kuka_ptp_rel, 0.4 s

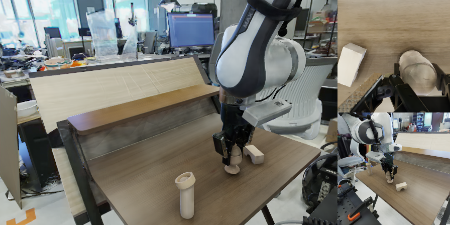R joints 3 33 -4 -125 4 158 -5, 548 -20 44, 0 -1 -100, -1 100 0, 49. Camera 215 413 389, 77 -52 -36, -57 -82 -4

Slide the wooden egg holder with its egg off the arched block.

PTP_REL {A1 -0.10, A2 -0.13, A3 0.09, A4 -0.12, A5 0.05, A6 -0.03, A7 -0.09}
GRIP(88.6)
